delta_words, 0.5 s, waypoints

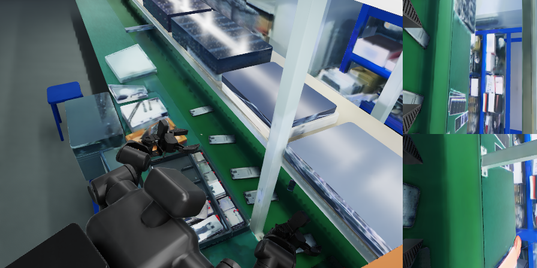R 469 1097 597, 77 54 34, 39 2 -92, 108. L -26 895 986, 83 26 49, 51 0 -86, 108. Camera 1145, 0 66 75, 100 0 0

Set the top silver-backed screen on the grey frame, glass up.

R left 26 up 37 away 60 tipaway 25 cw 1 tipleft 14
